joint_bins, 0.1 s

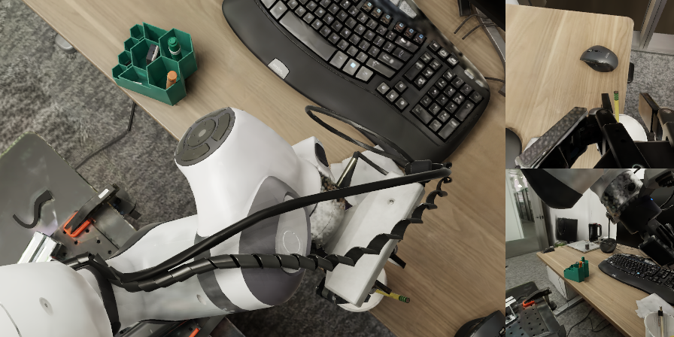R joints 16 9 -30 -133 -70 143 -58, 539 -227 262, 20 -68 -70, -97 -26 -3, 34. Camera 408 -121 1052, 13 13 -98, 71 -70 0

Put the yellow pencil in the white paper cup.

128 129 128 128 128 127 129 97
